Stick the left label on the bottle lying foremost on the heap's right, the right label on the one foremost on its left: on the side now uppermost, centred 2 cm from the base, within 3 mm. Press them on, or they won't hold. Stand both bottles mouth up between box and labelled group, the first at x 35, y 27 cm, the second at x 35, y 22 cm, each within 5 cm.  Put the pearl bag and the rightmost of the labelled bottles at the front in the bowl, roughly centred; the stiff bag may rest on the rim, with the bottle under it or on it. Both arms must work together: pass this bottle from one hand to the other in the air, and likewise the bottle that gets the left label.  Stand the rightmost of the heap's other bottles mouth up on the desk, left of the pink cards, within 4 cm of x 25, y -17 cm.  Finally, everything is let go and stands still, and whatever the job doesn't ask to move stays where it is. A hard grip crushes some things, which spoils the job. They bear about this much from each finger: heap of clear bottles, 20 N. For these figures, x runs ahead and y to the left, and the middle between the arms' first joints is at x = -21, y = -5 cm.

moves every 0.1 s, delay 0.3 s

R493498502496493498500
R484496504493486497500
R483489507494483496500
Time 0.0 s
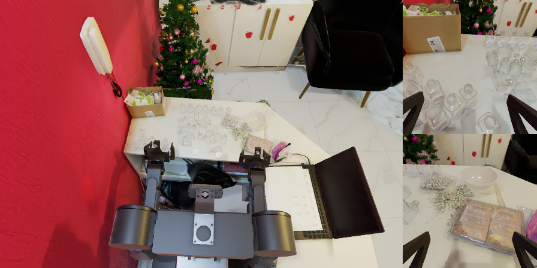C561 R572780386507538592600498494099e578777266 L458776394505533594600499495100e440777274

R483484509495483496500
R481485508494483496500
R481487507494483496500
R482487508494483496500
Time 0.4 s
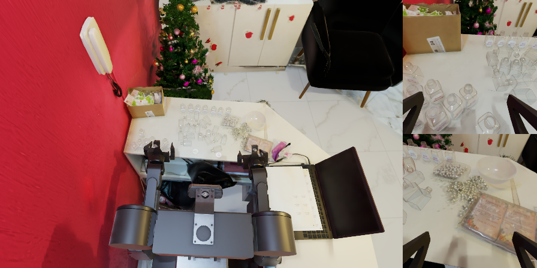C561 R566781387490550586599495514099e585775271 L458776394505533594600499495100e440777274

R483489507493483496500
R483491508493483496500
R484495508492483495500
R485498507491484495500
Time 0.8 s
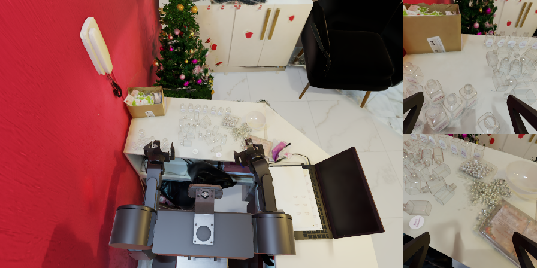C561 R558776388473560575592493539099e593772281 L458776394505533594600499495100e440777274

R485497507491484495500
R485497507491484496500
R485498508491484496500
R485501508492484494500
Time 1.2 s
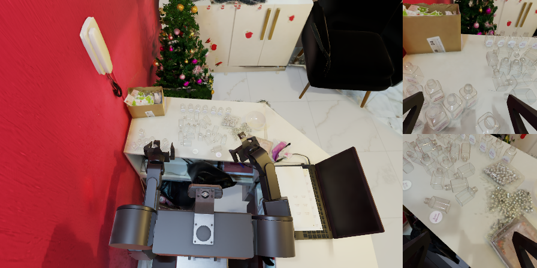C561 R550774390460570559579495561099e599767294 L458776394505533594600499495100e440777274

R484504507493484493500
R482508505496484492495e510477535
R482511504498484491495e509476533
R484514501498483488494
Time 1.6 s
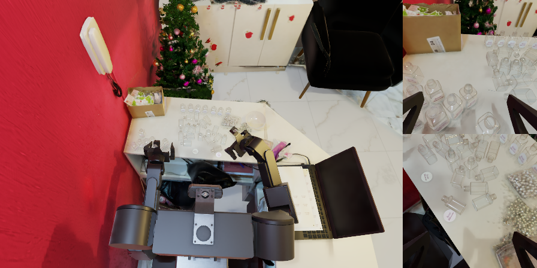C561 R543773391453579540562497579099e602761308 L458776394505533594600499495100e440777274

R481513502498484490494
R477513502498484491494
R473512503498483491494e490479535
R469510502499483492494e487477537
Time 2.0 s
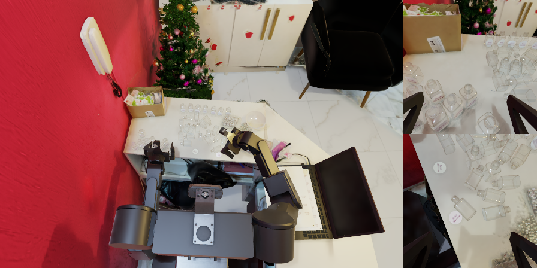C561 R536777392457586528541491591089e603753320 L458776394505533594600499495100e440777274

R474510502500483490494
R474512501499483490494
R470512501498483491494
R471510503499484491494e473478533
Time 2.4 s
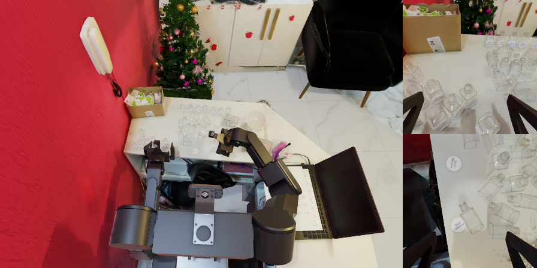C561 R528781392463591518517488598081e599746331 L458776394505533594600499495100e440777274

R475510504500484490494e472475532
R478511504500483488494
R473511503499483490494
R471511501499483490494
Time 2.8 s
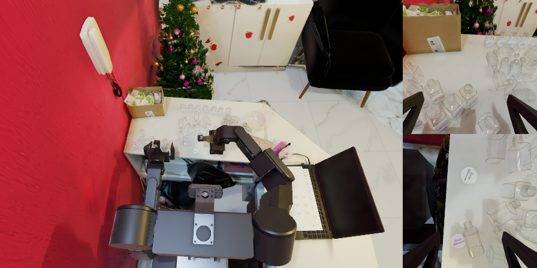C561 R518785392473596509491488599071e590739342 L458776394505533594600499495100e440777274

R474510502499484490494
R477509503500486491494
R480508503500489492494
R483506502499490493494e469479514
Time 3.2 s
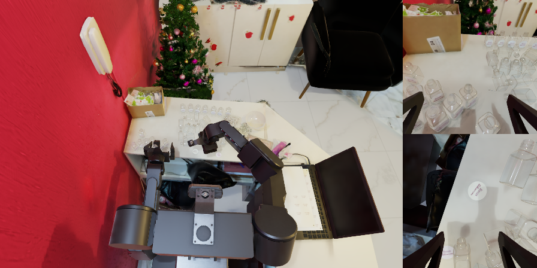C561 R509790393484599503465492593062e578733351 L458776394505533594600499495100e440777274

R489503502499494496494e480481511
R493500505501495495494
R493502502501495496494
R489503500500495496500
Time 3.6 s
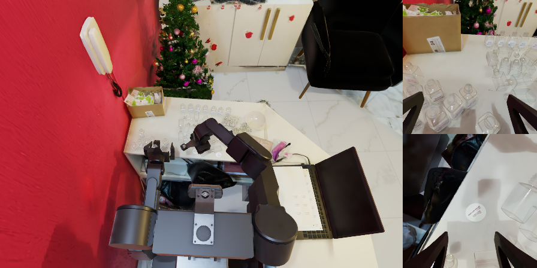C561 R503792393492600500452496588053e567728356 L458776394505533594600499495100e440777274

R486501499500494497500e478482507
R489500502500494496500e478479508
R493500505502494494500
R492500503501497497500
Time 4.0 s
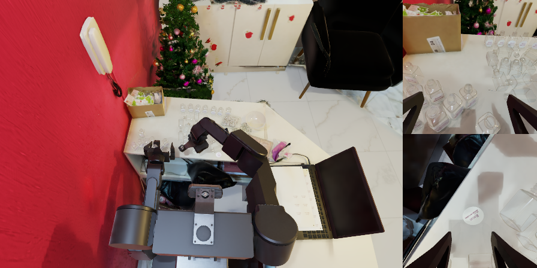C561 R501794392495600499446498584047e562724358 L458776394505533594600499495100e440777274

R494500499
R498499501e495492502
R499499502e496492503
R499497502
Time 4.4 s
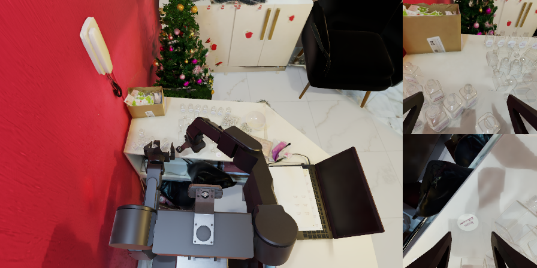C561 R499794394499600500442499581047e557719360 L458776394505533594600499495100e440777274

R498497502
R497499500
R496498500
R497498500
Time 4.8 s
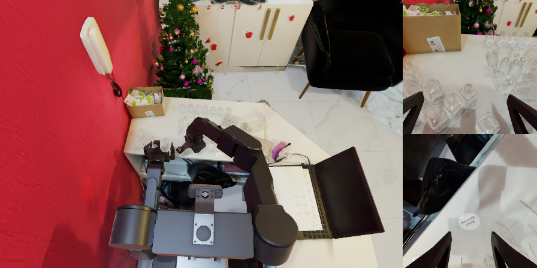C561 R500795394501600501441500581047e556718361 L458776394505533594600499495100e440777274

R497499500
hold
hold
hold
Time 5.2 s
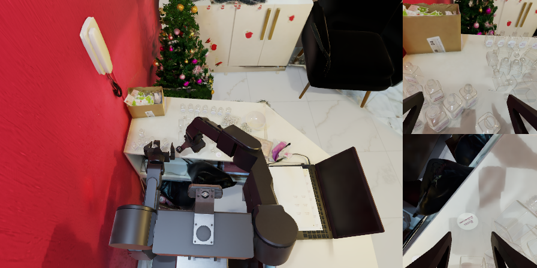C561 R499794394500600500441500581047e556718361 L458776394505533594600499495100e440777274

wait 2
R502503497500499500495
R503506495500498500495
R503508495
R503509497
R502510497e499496501
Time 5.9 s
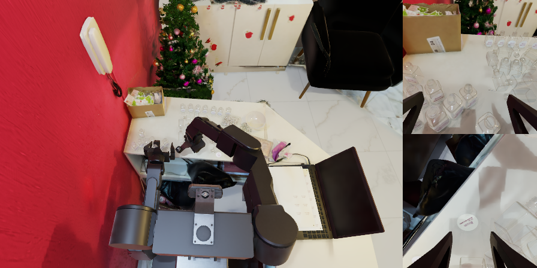C561 R499794394500600500441500581042e555718361 L458776394505533594600499495100e440777274

R503512496e498496501
R506510498
R502504502
R502504502
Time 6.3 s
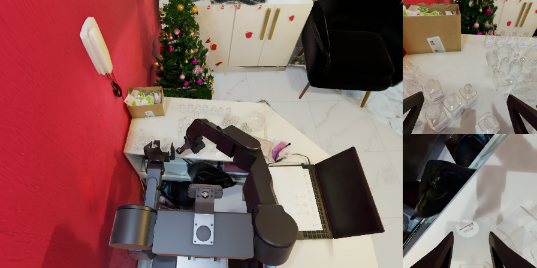C561 R499799392501600499440501580042e555718361 L458776394505533594600499495100e440777274

R502505501
R501505500
R500505499
R500505499e497497501
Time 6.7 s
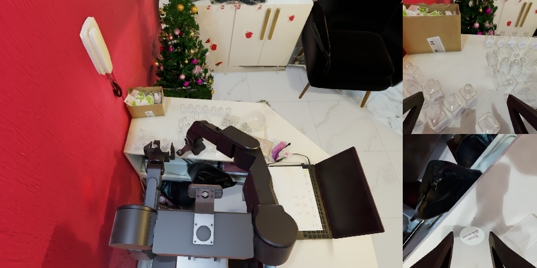C561 R499800393500600500440500580042e554717361 L458776394505533594600499495100e440777274

R501504500e497496501
R502504500
R502503499
R502503499
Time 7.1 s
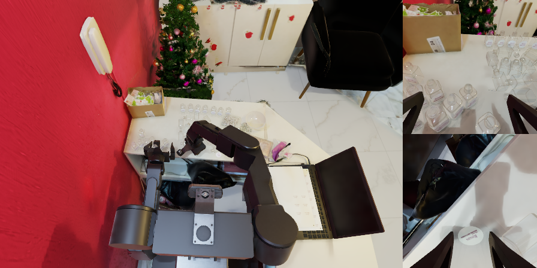C561 R499800393500600501439499580042e554717361 L458776394505533594600499495100e440777274

R502503499
R502503499
R502503499
R502503499
R502503499
R502503499
R502502499
R502502499
R501503499499500500495
R502503499499500500495
R501502499500500500494
R501502499501500499494
R500502499500500500494
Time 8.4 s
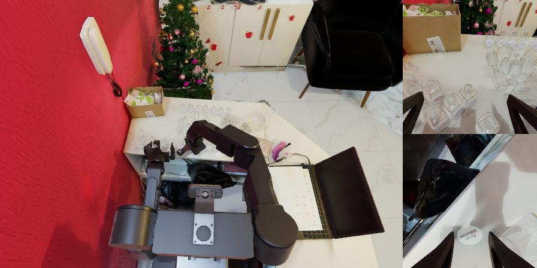C561 R499800393500600500440500580038e553716361 L458776394505533594600499495100e440777274

R500502498500500500494
R500502498500500500494
R500502498500500500494
R500502497500500500494
